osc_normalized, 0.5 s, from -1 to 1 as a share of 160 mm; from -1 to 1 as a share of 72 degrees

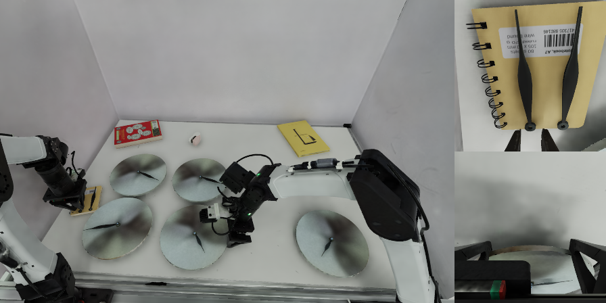R 213 19 26, -9 39 -92, -98 -19 1, 96. L 262 507 35, -3 -1 -100, 21 -98 1, 20. Camera -148 9 691, 73 3 -69, 5 -100 1

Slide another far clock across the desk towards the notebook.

[-0.013, 0.084, -0.001, 0.002, 0.001, -0.009, -1.00, 0.000, 0.000, 0.000, 0.000, 0.000, 0.000, 0.61]
